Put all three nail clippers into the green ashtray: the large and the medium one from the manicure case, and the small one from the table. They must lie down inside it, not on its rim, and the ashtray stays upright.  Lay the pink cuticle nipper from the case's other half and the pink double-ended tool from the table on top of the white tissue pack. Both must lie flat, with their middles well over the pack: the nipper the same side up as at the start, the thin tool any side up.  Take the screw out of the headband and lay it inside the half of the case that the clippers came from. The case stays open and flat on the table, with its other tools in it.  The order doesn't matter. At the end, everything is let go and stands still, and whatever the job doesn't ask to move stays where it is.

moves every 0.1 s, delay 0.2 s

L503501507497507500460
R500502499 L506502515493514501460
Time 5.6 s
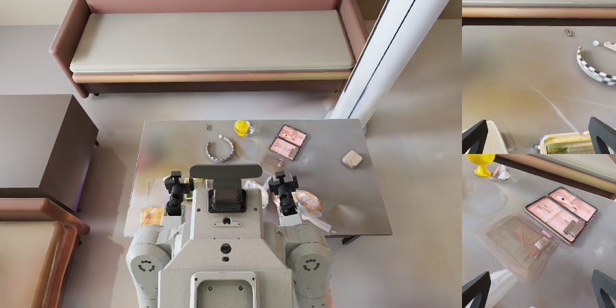C560 R560819403500540592596474511089e569802246 L436819404500538593600500500089e440804246

R501502499 L506499526491522503461
R500502499 L503498532490526505481
L506499535488530506500e410500569
L507502539485534508500e400490584
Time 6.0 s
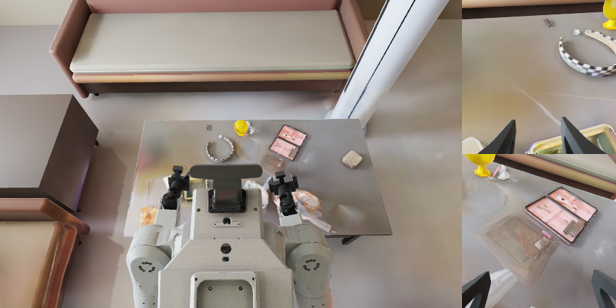C560 R560819403500540592596474511089e569802246 L440820408515545588599498484040e432807252

L508502543484539511500e392478600
L508503547482543513500e387464617
L504502552482547517500e387449633
L501502556481551521500e393436647
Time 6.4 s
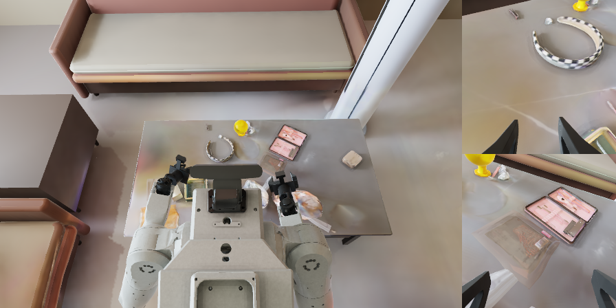C560 R560819403500540592596474511089e569802246 L444821418539556573589498454035e408807272

L498503560481554525500e404425659
L494504564480559529500e418416670
L489505569481563534500e434409679
L484506575481568539500e451403688
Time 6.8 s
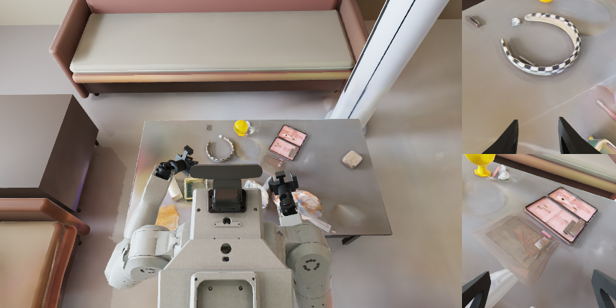C560 R560819403500540592596474511089e569802246 L452821426553564556573499432035e394802292

L479506577483569541500e464402685
L472505575484567542500e473403677
L467506581486572548500e489398682
L463506587489577553500e505394686
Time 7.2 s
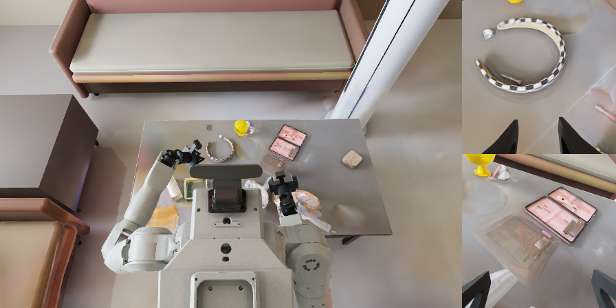C560 R560819403500540592596474511089e569802246 L461822432560569540555501416035e389797310

L460505594491582558500e521391688
L457505601495587563500e536388688
L455505608499592567500e551386686
L452505615505597571500e564386682
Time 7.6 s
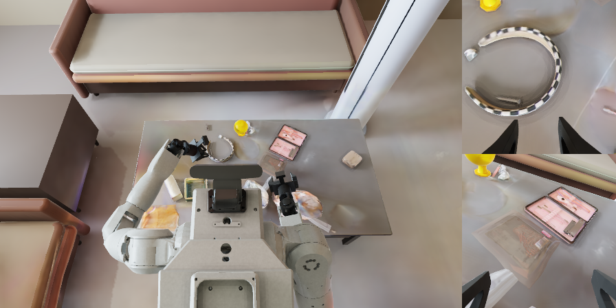C560 R560819403500540592596474511089e569802246 L467824439562574526534505406035e387792326

L450504623510601574500e575386676
L450504630516606577500e585388669
L449503637522610579500e593391660
L451503644529613580500e598395650
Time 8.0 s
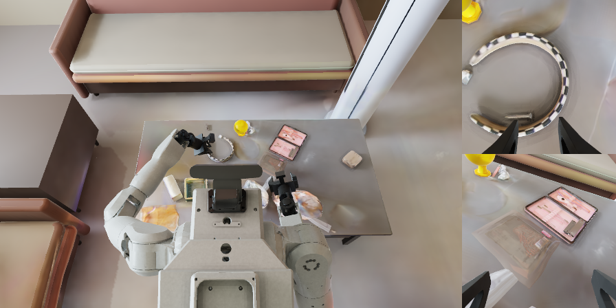C560 R560819403500540592596474511089e569802246 L471826444559579516514509401035e388785340

L453502650535617581500e602400640
L453503656542619580500e601405628
L453503661548620579500e599410617
L453509658550617576500e598418604
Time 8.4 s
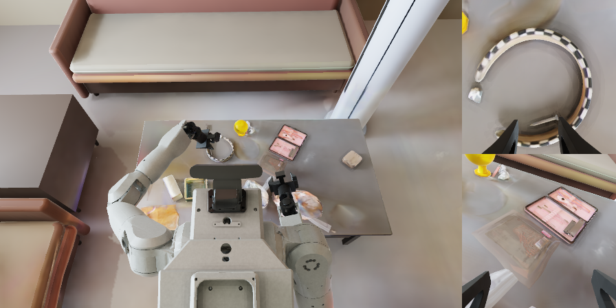C560 R560819403500540592596474511089e569802246 L473829453548587507482518403035e392776356

L455514654551613571500e596428592
L455518641545602565500e593440578
L457519625539590559500e588452564
L463516603530574550500e578463550
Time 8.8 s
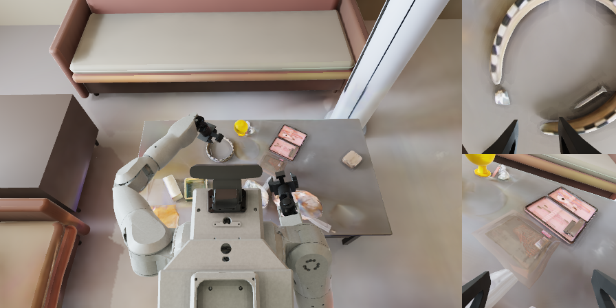C560 R560819403500540592596474511089e569802246 L473834467530595511443527422035e401766370

L471513575519556540500e565474536
L478508547509539530500e547482524
L485503526503523519500e530488515
L495497510500506506500
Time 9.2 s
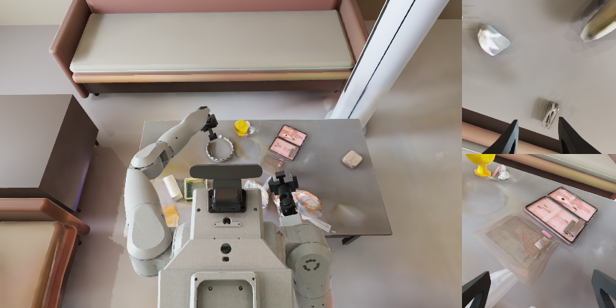C560 R560819403500540592596474511089e569802246 L466840492504595530404512474035e415758381

L502497501
L495502498
L493503498
L493503498
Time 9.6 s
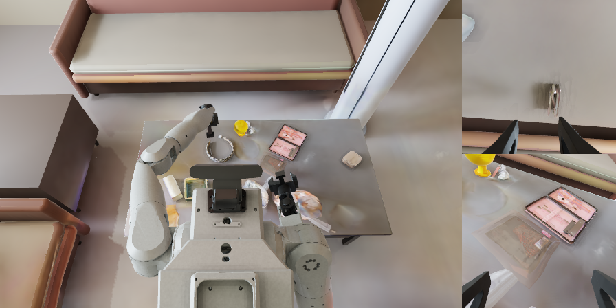C560 R560819403500540592596474511089e569802246 L466840496498595532401502488035e423755385

L493503498
L494502499
L496501500
hold
hold
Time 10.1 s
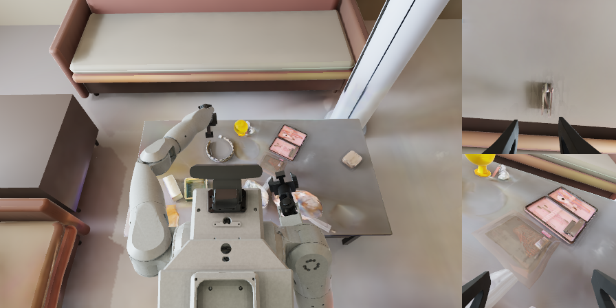C560 R560819403500540592596474511089e569802246 L464840496497595532401502487035e422755385

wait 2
L499500497
L498501494
L496501495
L494504495
L495505495
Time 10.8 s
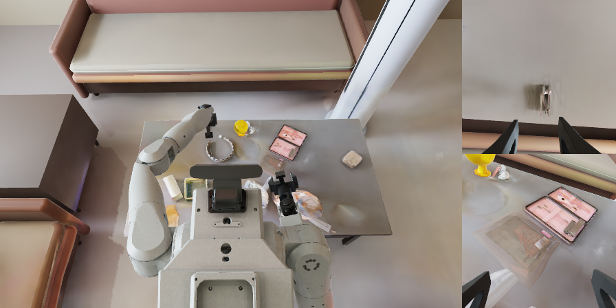C560 R560819403500540592596474511089e569802246 L464840495497595531401501488035e421755384

L496503496
L497505498
L498507500
L500505500
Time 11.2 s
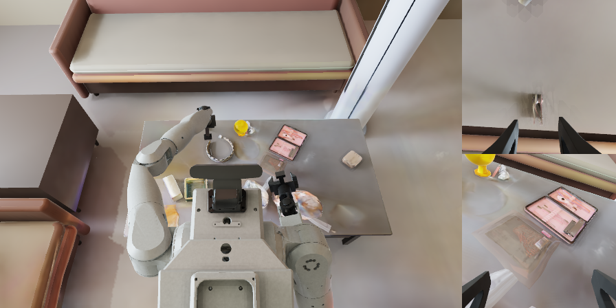C560 R560819403500540592596474511089e569802246 L463841493497595531401501488035e419756383

L499506500
L500507500
L502506501
L502507500
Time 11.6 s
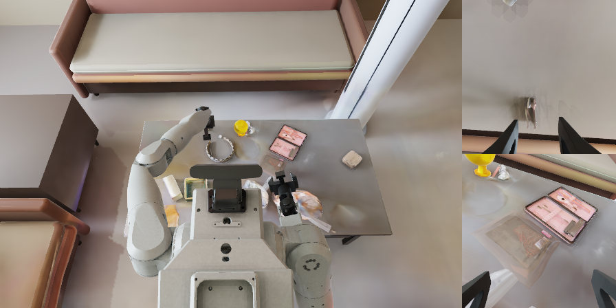C560 R560819403500540592596474511089e569802246 L461843494498595531401502487035e419756383

L503508500
L502506500
L502506500
L502507500
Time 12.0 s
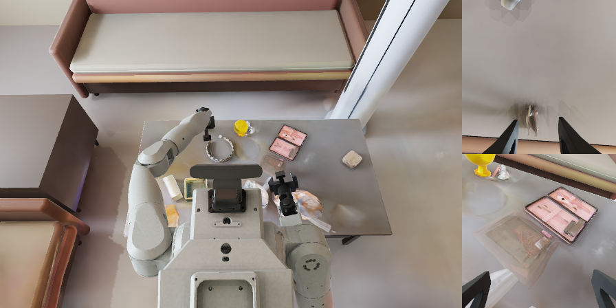C560 R560819403500540592596474511089e569802246 L461845494498595531401502487035e420757383

L501505500
L502507500
L502508500
L500500500
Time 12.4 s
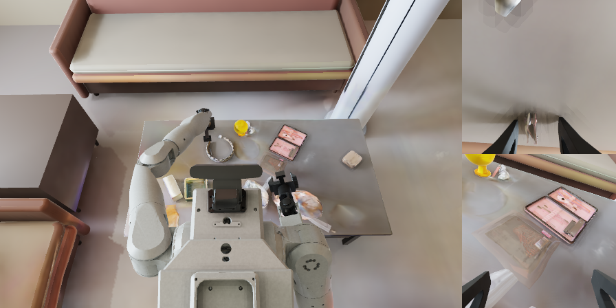C560 R560819403500540592596474511089e569802246 L461846494498595531401502487035e422758383

L500500500
L496498502
L497497502
L498500501
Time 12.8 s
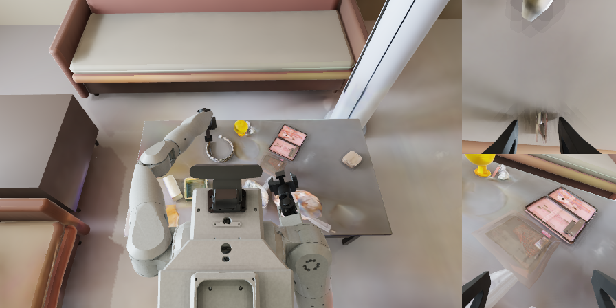C560 R560819403500540592596474511089e569802246 L463846494498595531401502488035e422758383

L498499501
L498500501500499500465
L498501501500499500465
L499501500500500500479
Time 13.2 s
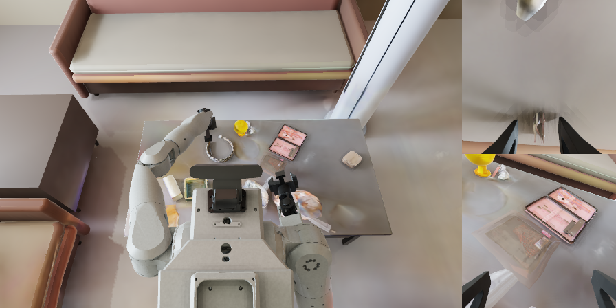C560 R560819403500540592596474511089e569802246 L463846494498595531401502487035e422758383

hold
L501500500500500500493
L500500500500500500493
L501500500500500500493
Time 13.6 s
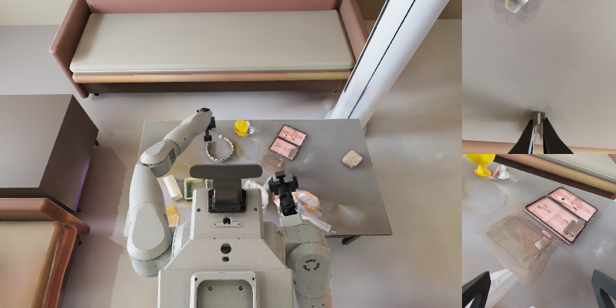C560 R560819403500540592596474511089e569802246 L462846494498595531401502487008e422757383

L501485498
L501470496
L498460475499498499493
L493454457499496500493
L491464436498495499493e429494473
L488473423497494500493e430497467
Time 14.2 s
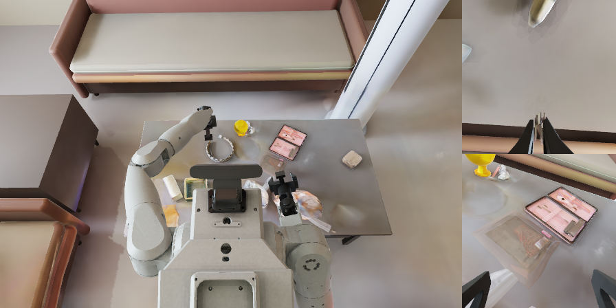C560 R560819403500540592596474511089e569802246 L464838490497596529401501487009e415756382

L489483412496494500493e435502462
L491489406495494499493e441504459
L492490406495495499493e446504459
L492490410495495499493e453503460
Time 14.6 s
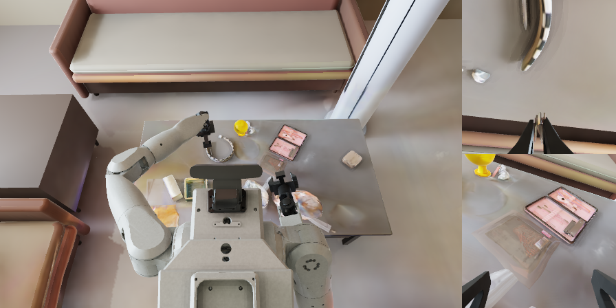C560 R560819403500540592596474511089e569802246 L462826470495596528402501480009e394754374

L492490416496495499493e459502462
L493491423496495499493
L494494426496495499493
L494496427497495499493
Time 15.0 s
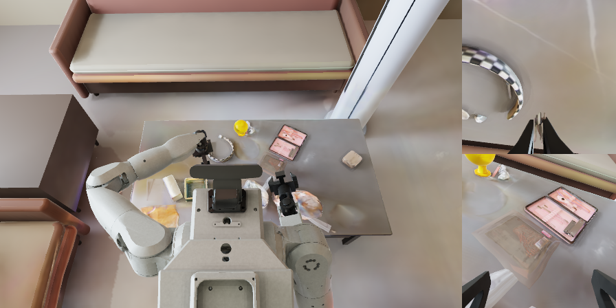C560 R560819403500540592596474511089e569802246 L460821432495598521404501472009e375755359

L494506439497496499493
L496515450497497499493
L496522473
L498523489
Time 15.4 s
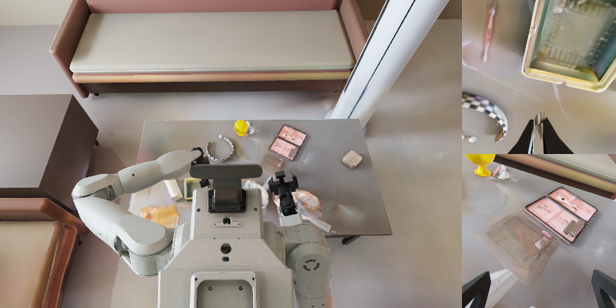C560 R560819403500540592596474511089e569802246 L459820407495598517406502466009e366755348

L500518499
L499515501
L501506502
L502502500
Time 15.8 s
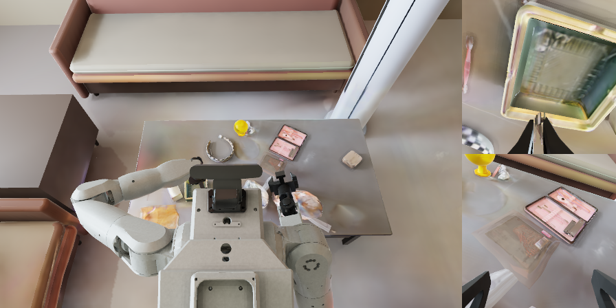C560 R560819403500540592596474511089e569802246 L457829401495599515406500465009e365757344

hold
hold
hold
hold
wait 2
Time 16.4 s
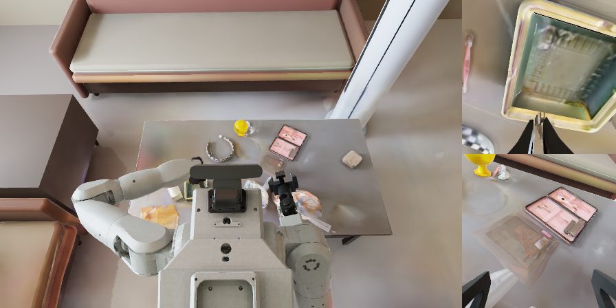C560 R560819403500540592596474511089e569802246 L457830402495599515406501465009e365758344

hold
L500505496
L499509492
L499516492
L498523495
L499524497
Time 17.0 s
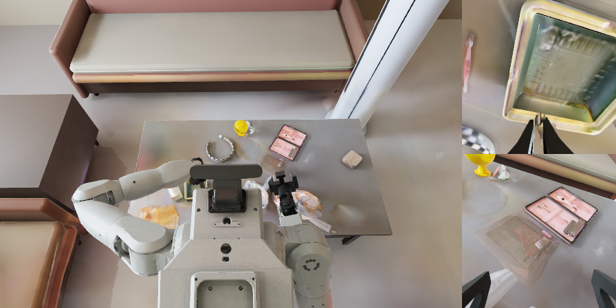C560 R560819403500540592596474511089e569802246 L458832402495598517406501465009e366759344

L499525497
L497522491497499501492
L497519488496499501492
L496519486496500501492
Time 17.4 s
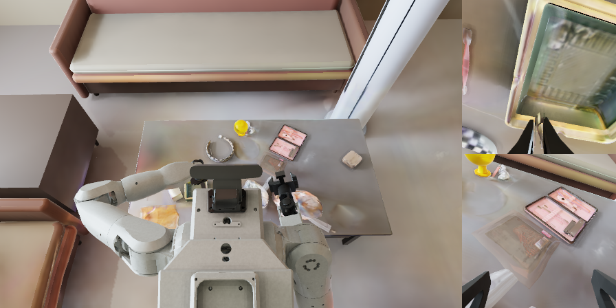C560 R560819403500540592596474511089e569802246 L459834405496598521406503465009e367760344

L495518486496500501492
L495518486496500501492
L495518486496500501492
L495518486495500501492
L495518486495499501492
L496511487496499501492
L496504488496499501492
L496498489495500501493
L498492490496500500492
L499489492
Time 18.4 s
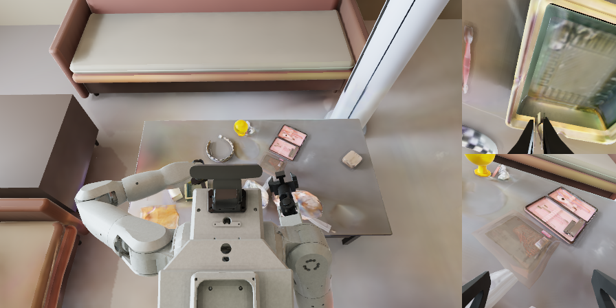C560 R560819403500540592596474511089e569802246 L459834404495598520407503465009e367760344

L497489494
L497493493
L497497493
L497499495
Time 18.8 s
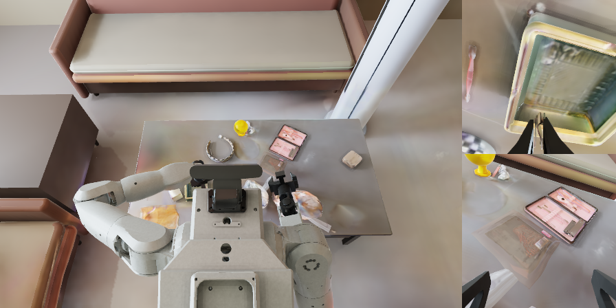C560 R560819403500540592596474511089e569802246 L459832400495598517406501465009e366760344

L497500497
L497500499
L497500500
L498500500
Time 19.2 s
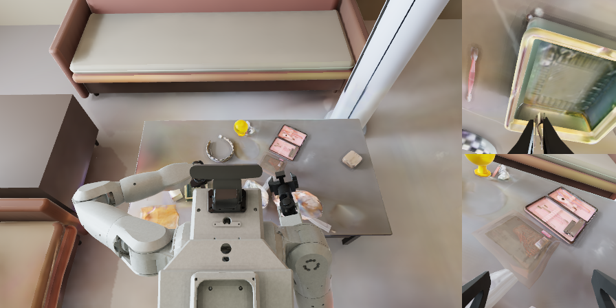C560 R560819403500540592596474511089e569802246 L459831399496598517406502465009e365759343

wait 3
L499503500
L498506499
L498506499
L499507500
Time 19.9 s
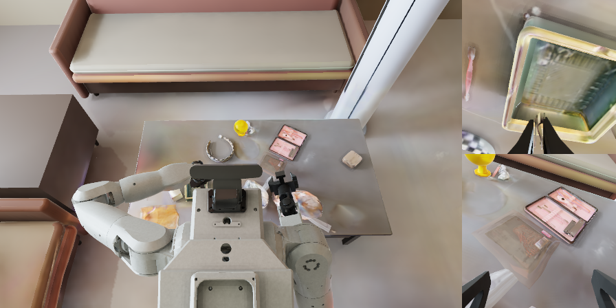C560 R560819403500540592596474511089e569802246 L459831399495598517406502465009e365759343

L499509500
L500507500
L501507500
L501508500
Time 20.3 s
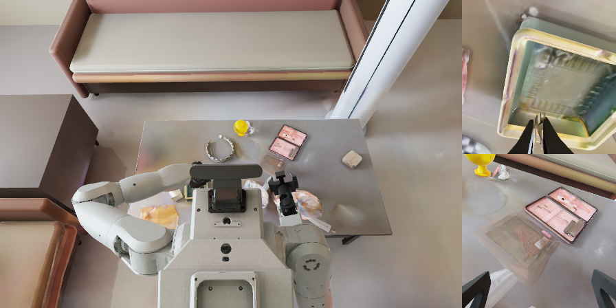C560 R560819403500540592596474511089e569802246 L458833399495598517407501464009e365759343

L501507501
L501507500
L502508500
L503507500
